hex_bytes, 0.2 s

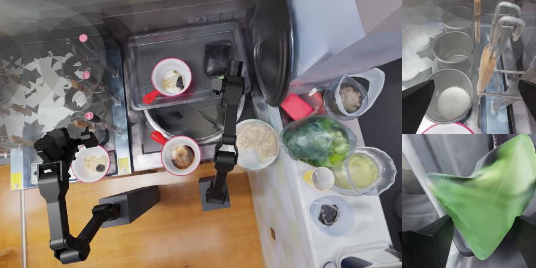R 139 990 390, 10 90 42, 16 -43 89, 50. L -491 865 151, -15 64 75, 98 0 19, 85. Camera 1146, 0 99 16, 100 0 0

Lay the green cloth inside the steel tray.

9BD8A089D7708857887C9800800800800800800019
